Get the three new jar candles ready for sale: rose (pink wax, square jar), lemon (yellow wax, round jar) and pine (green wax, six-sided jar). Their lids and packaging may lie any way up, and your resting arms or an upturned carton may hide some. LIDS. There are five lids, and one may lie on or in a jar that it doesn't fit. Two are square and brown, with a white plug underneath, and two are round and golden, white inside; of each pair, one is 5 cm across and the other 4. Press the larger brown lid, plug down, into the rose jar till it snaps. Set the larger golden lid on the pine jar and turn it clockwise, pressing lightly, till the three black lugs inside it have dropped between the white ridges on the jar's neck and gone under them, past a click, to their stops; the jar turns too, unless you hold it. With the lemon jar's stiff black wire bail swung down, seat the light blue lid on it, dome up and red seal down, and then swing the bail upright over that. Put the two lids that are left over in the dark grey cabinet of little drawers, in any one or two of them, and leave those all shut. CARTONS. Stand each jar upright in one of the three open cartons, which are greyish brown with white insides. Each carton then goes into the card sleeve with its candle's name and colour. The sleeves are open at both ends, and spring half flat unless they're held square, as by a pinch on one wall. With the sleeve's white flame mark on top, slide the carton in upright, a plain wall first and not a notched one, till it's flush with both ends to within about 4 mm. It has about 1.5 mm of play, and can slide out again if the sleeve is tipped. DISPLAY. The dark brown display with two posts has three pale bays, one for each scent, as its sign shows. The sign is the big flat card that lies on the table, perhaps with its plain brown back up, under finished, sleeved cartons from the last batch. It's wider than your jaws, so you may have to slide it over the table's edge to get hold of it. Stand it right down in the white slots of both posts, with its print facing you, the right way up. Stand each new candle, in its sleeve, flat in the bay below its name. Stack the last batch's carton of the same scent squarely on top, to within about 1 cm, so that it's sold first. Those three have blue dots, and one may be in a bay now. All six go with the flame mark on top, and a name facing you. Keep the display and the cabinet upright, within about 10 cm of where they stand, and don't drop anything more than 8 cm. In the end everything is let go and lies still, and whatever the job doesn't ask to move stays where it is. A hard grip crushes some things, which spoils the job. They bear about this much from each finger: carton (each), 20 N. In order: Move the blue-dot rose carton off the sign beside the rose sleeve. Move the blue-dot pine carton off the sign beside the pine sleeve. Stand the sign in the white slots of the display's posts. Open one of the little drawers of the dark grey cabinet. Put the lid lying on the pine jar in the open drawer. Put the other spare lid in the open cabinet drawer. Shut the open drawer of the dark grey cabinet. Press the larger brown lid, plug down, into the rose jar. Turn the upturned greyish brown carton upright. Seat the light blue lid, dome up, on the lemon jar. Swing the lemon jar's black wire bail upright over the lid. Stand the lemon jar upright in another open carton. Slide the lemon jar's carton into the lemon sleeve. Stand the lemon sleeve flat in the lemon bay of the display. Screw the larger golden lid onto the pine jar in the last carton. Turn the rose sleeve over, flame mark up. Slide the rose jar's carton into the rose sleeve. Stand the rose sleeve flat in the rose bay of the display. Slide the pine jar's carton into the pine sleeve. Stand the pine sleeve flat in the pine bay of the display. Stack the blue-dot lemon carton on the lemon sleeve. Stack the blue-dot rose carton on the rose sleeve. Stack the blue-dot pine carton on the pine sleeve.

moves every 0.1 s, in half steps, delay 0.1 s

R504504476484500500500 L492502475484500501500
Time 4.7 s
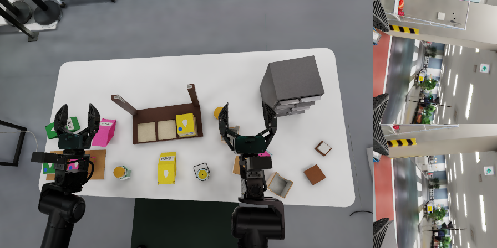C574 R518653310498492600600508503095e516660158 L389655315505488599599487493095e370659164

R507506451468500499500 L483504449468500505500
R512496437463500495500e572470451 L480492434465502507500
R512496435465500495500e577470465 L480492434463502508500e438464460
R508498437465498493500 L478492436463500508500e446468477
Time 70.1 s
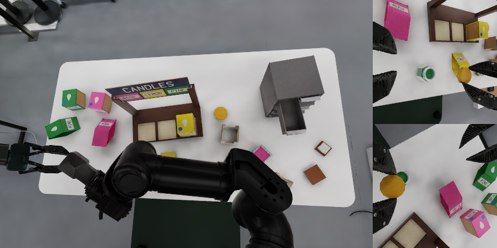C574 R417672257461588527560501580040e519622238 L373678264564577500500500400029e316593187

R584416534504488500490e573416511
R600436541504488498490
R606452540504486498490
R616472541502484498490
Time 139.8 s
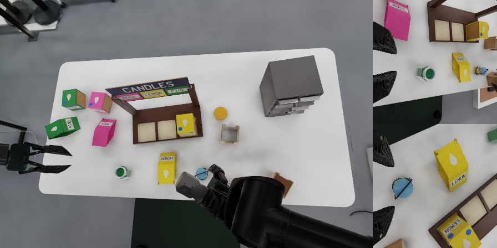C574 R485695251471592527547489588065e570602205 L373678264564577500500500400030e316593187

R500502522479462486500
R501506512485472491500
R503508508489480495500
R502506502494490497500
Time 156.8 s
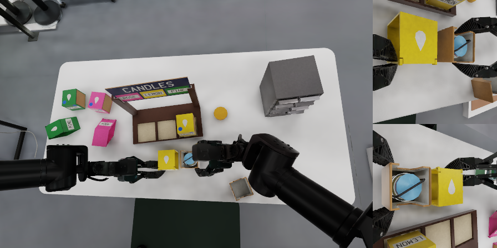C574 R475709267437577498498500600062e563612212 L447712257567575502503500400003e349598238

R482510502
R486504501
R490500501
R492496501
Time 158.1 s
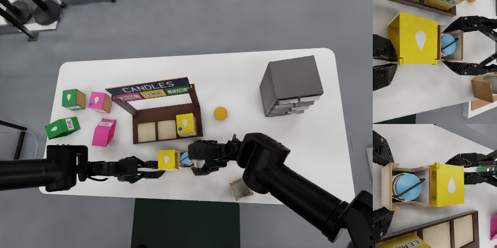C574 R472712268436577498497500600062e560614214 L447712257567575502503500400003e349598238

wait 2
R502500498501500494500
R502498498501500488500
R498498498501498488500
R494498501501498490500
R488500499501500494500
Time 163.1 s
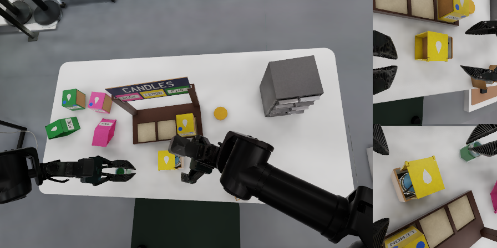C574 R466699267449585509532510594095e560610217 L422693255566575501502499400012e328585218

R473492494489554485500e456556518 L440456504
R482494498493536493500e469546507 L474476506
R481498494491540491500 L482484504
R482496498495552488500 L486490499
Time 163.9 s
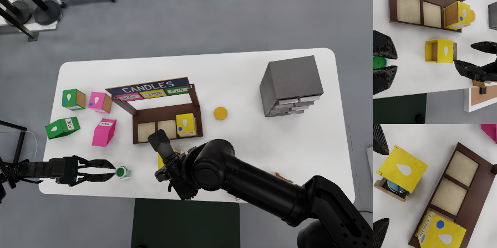C574 R460696267479593528587505549095e548624221 L410685256567575502503500400012e320585202

R474494482501558494500
R470494483504550498500
R479496488504536500500
R481496488502522502500e488484525
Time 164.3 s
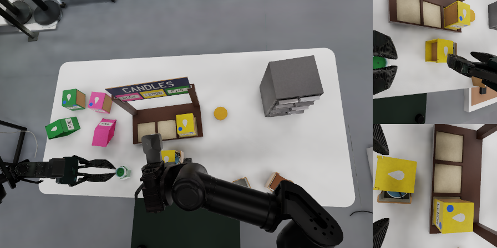C574 R456695266496593536599500511095e540633220 L410685256567575502503500400012e320585202

R494498497502510500500
hold
hold
hold
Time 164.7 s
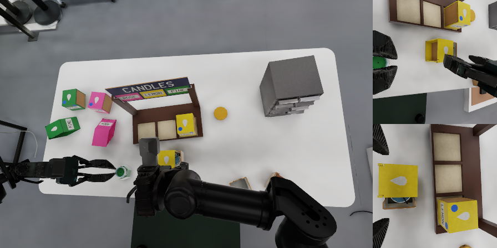C574 R454695264499593537600500504095e539632222 L410685255566575502503500400012e320585202

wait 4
R500518504
R499536510
R501544512
R499538510498502498500e491492513
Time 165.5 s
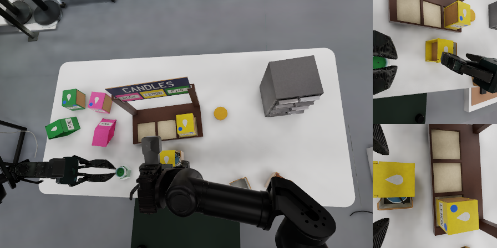C574 R455698266498593538600500503095e539632222 L410685255566575502503500400012e320585202

R498524504e496484516
R499516508
R499518508
R499520508
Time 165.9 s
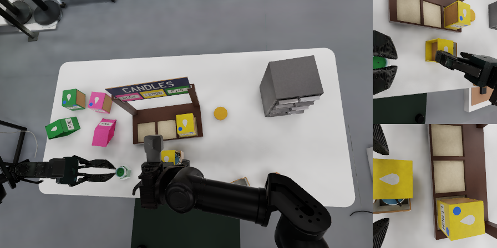C574 R455704268499593537600500502095e538630224 L410685255566575502503500400012e320585202

R498512502
R498504498500498500494e499484512
R498498496500498500494e501480516
R502492500502500498489
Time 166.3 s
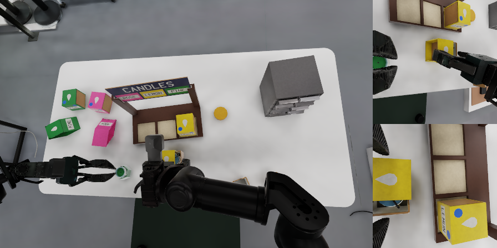C574 R454705268499593537600500503093e537630225 L410685255566575502503500400012e320585202

R502492498500500500489
R500494496500500500489
R500494500500500500490
R500496498500500500489e501480514
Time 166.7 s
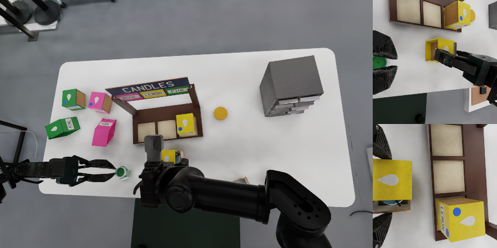C574 R454704268499593537600500503081e538628226 L410685255566575502503500400012e320585202

R502498498500500500489e501476516
R504498498500498498489
R504498498500500498490
R504498496500500498489
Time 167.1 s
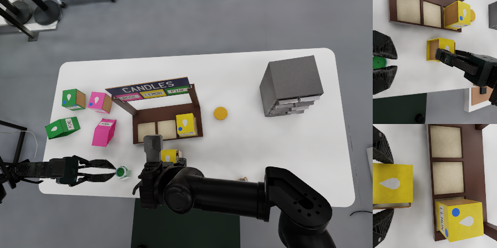C574 R454703268499593537600500503070e538625228 L410685255566575502503500400012e320585202

R504498496500500498490e501484510
R504500496500500500489e501484510
R502502500500498498489
R502502498500500498489
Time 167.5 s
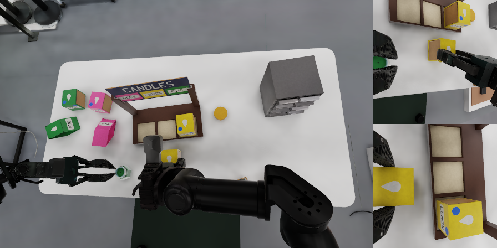C574 R454702267499593537600500503062e538623229 L410685255566575502503500400012e320585202

R502502498500500498494
R500502498500500500494
R500502498498500500494
R500502498498500500504
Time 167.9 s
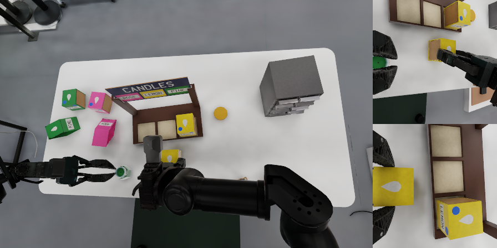C574 R454702267499593538600500502062e538623230 L410685255566575502503500400012e320585202

hold
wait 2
R500486498
R500472498
R497450484
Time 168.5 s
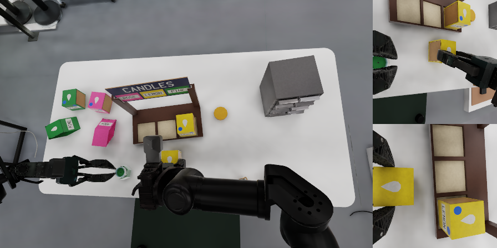C574 R455702266500593536600499503062e538622230 L410685255566575502503500400012e320585202

R495436470
R491444451e509474509
R491456443502498502500e503474512
R492464436
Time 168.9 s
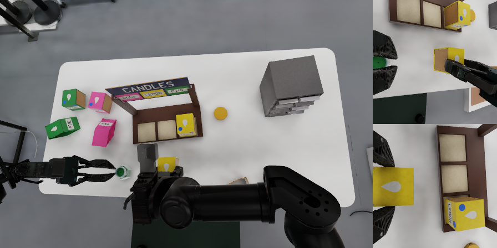C574 R454692258500593536600499502062e539619231 L410685255566575502503500400012e320585202

R492474459
R487472467502496502500
R485466471504496502500
R479472510504494502500
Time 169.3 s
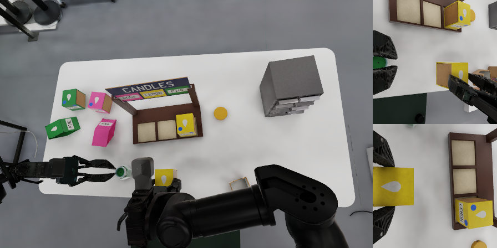C574 R453688248499593536600499504062e538614234 L410685255566575502503500400012e320585202

R479486554502494502500e481440530
R480490584504496502500e481440528
R488486565506498499500
R492492561
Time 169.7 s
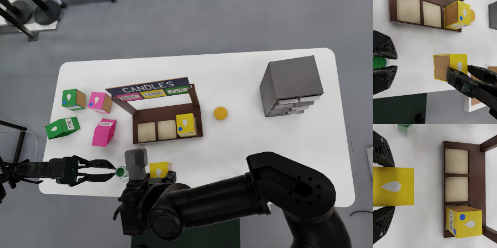C574 R449686256497593536600500508062e534605239 L410685255566575502503500400012e320585202

R488498569
R490496585e481460516
R492494563e483462514
R498494564
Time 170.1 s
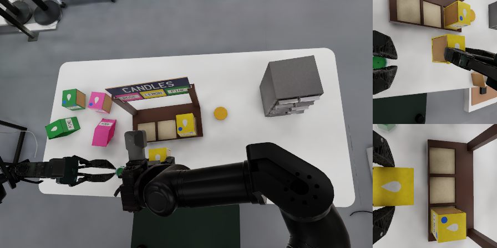C574 R448687268497593536600500508062e532600241 L410685255566575502503500400012e320585202

R496502569
R498502583504500500500
R496498563
R498496560
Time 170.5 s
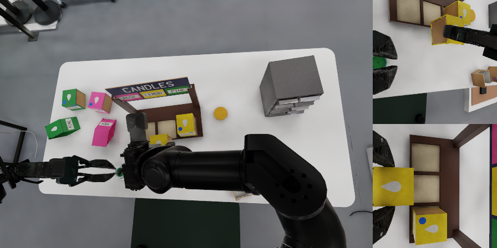C574 R448689280498593536600499509062e529597243 L410685255566575502503500400012e320585202

R496500561
R498498564
R497498553
R496496543
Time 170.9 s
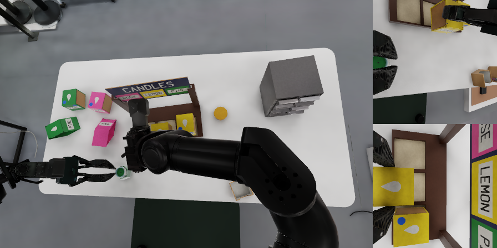C574 R448691290498593536600499509062e525596244 L410685255566575502503500400012e320585202

R495498533
R496502526
R496504520e494512501
R498504518e496514498
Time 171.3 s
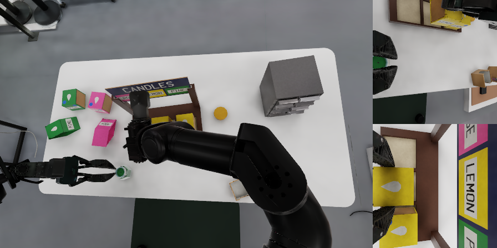C574 R448691295497593536600499509062e523596245 L410685255566575502503500400012e320585202

R494502517
R493498515
R495500509
R495504507
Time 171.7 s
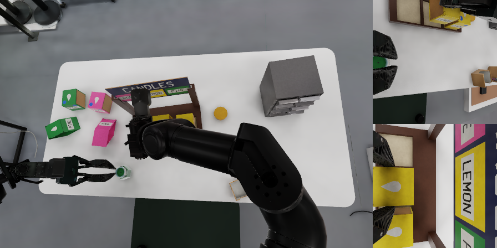C574 R448693298498593536600499508062e522598245 L410685255566575502503500400012e320585202

R496502504
R496496504
R497494506
R497494506
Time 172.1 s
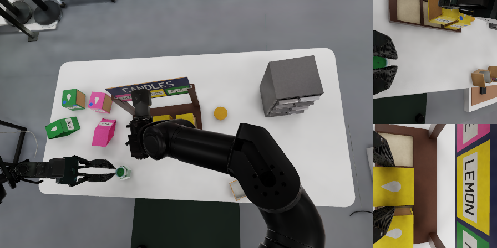C574 R448695298498593536600499509062e522599245 L410685255566575502503500400012e320585202

R497494506
R496494504
R496494502
R498496502
hold
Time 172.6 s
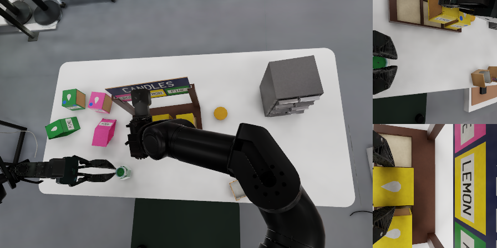C574 R448694298497593537600499509062e522599245 L410685255566575502503500400012e320585202

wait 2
R500510498
R498518496
R499524492
R499522494
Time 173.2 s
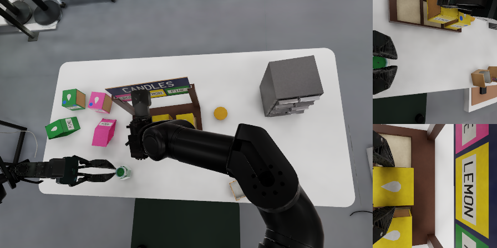C574 R447696298497593537600500509062e521599245 L410685255566575502503500400012e320585202

R502516496
R500514498
R502516498
R502518498e502520496
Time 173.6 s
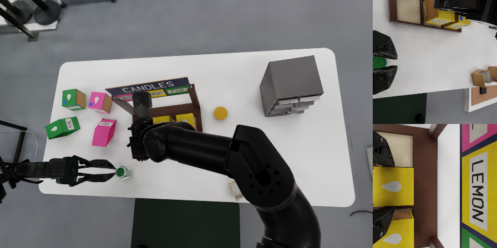C574 R447698298497593537600500509062e521601245 L410685255566575502503500400012e320585202

R502514498498500500514e502518496
R502508498498500500506
R504504500
R506506497
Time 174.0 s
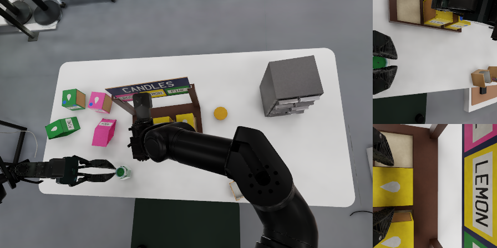C574 R446699298497593538600500509069e521603244 L410685255566575502503500400012e320585202

R504506498
R504506498
R504504498
R502502498
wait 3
R501486494 L485508485503494488540
